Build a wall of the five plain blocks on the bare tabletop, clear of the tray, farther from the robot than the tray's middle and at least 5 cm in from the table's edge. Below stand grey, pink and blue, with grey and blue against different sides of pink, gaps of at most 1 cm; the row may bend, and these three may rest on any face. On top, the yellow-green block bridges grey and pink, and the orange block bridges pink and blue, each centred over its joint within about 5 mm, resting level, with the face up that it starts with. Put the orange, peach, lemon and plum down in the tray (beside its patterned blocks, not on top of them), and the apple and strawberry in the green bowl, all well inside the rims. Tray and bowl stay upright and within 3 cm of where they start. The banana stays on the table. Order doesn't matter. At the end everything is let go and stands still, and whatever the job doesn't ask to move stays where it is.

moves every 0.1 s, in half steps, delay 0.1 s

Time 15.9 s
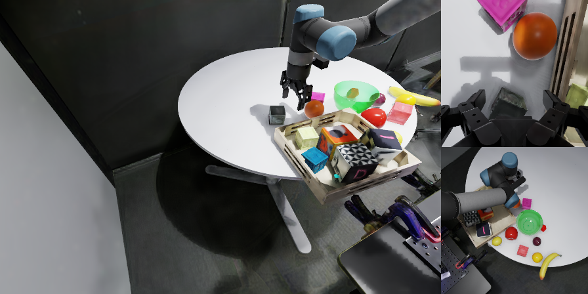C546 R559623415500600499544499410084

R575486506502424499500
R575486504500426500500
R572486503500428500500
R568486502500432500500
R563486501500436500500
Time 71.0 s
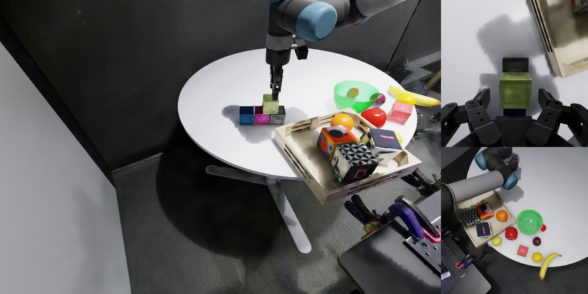C546 R541610414500600500490500401071

R708496488506488506500
R754496467508484506500
R708498467506486506500
R726502445508486506500
R736506418512484505500
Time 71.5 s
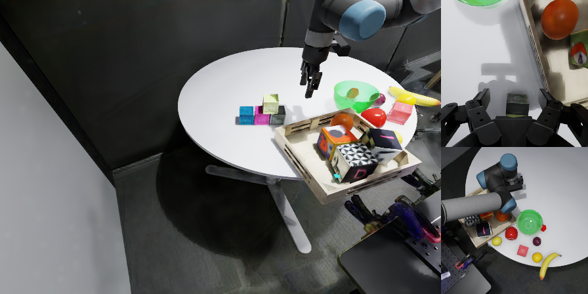C546 R572609412498600503496503400071

R689506427509486503500
R701510400511484503500
R702514375513484500500
R706520346515482500500
R657518372512486498500
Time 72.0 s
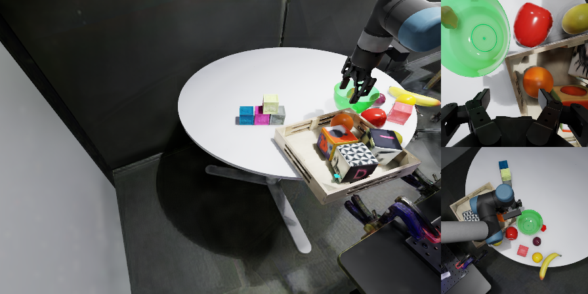C546 R604610398496599509504509401071

R641522362511486496500
R620524360511486496500
R605526359511486495500
R586526371509488495500
R558522398507490496500
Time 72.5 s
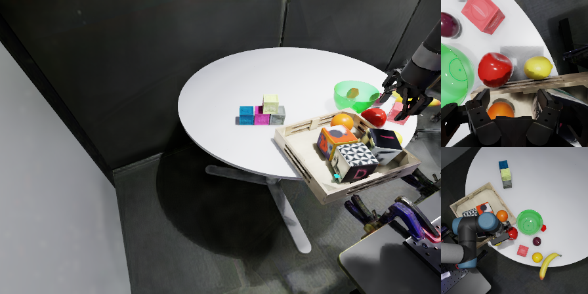C546 R625612378497599515512516402071

R535516431504494499500
R518512457
R507508477
R502506487
R500504492
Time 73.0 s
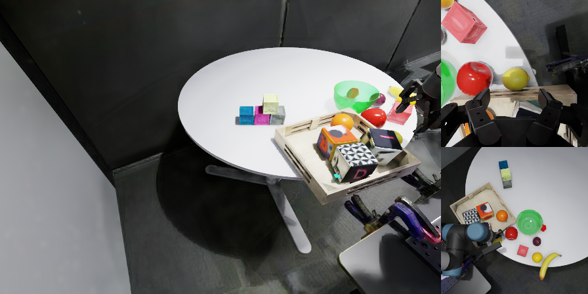C546 R629614370497599517515517403071

R498504494
R499502496
hold
hold
hold
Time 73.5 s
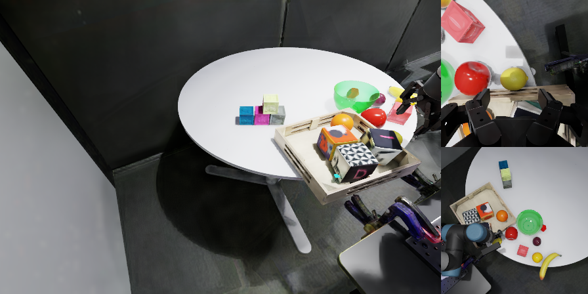C546 R629614369497599517515517403071

hold
R500512506
R500544515
R501586525
R498622528
R494640523
R492626515
R492592507
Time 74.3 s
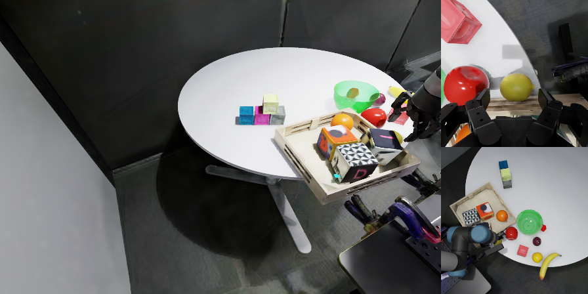C546 R629629373497598517514518403071

R494558502
R496534499
R497518497
R497510497
R497506497
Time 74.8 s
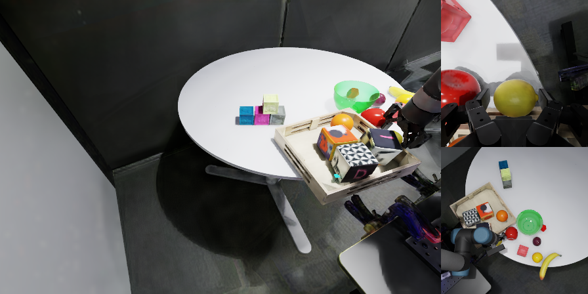C546 R629636373497598517514518403071

R497504499
hold
hold
hold
hold
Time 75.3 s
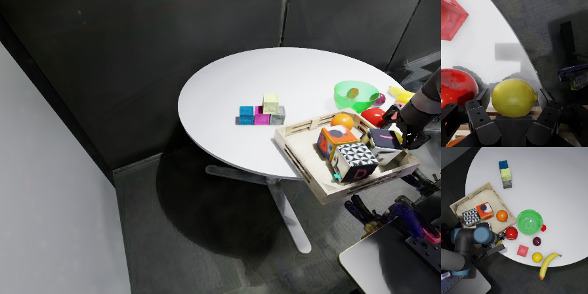C546 R628636373497599517515517403071

hold
R501498502502500499460
R501496502502500499460
R501496502502500499460
hold
R500498500500500500460
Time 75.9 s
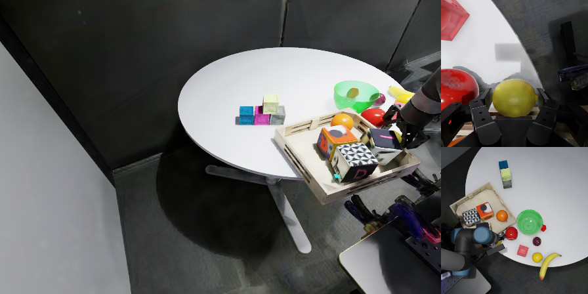C546 R629636373497598517515517403059

R499498498500500500460
R499498498500500500460
R499498498500500500460
R502490499500500500460
R508464504
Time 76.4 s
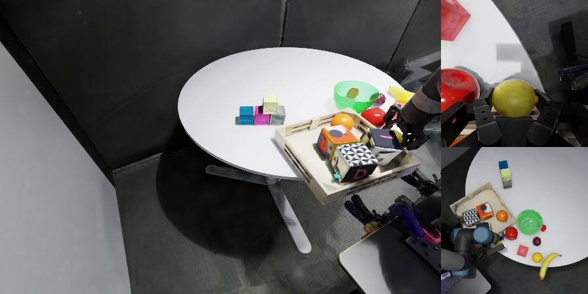C546 R629636373497598518515518403057

R513430507
R519394507
R522368504
R520364496
R517384493
